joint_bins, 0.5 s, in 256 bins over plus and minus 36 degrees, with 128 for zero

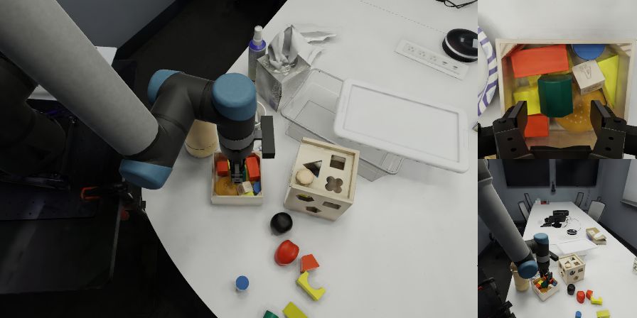R joints -202 -58 130 -162 -90 -18, 464 -41 92, 1 0 -100, -6 -100 0, 56. Camera 446 -373 791, 3 45 -89, 100 -7 0

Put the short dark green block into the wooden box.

128 114 127 143 128 128 169
